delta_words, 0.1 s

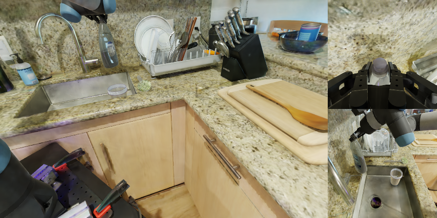R -356 57 1041, 2 62 78, 100 0 -3, 28. Camera 509, -3 54 84, 100 6 0

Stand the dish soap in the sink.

R right 2 up 6 near 1 tipaway 0 close 28
